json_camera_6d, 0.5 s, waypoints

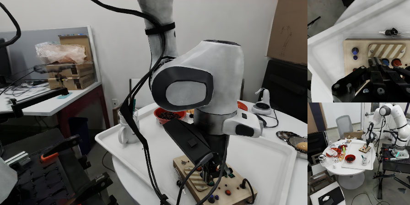R 146 203 419, 6 92 39, -35 -35 87, 0. Camera 417, -6 -92 -39
{"arm": {"position": [0.146, 0.203, 0.419], "rotation": [-0.936, 0.188, -0.299, -0.348, -0.346, 0.871], "gripper": 0.000}}

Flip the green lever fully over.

{"arm": {"position": [0.148, 0.206, 0.421], "rotation": [-0.936, 0.184, -0.300, -0.347, -0.342, 0.873], "gripper": 0.000}}
